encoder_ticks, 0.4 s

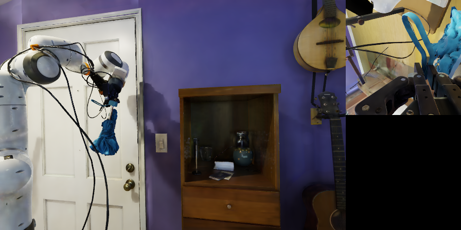R joints -12 -2 22 -84 -23 41 70, 338 -34 -46, -61 -37 -70, 70 16 -69, 13. Camera -155 -722 -97, 84 55 -1, 55 -84 -2
1913,2022,2299,1088,1785,2512,2850,13

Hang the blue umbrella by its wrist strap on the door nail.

1890,1996,2278,948,1921,2589,3043,0
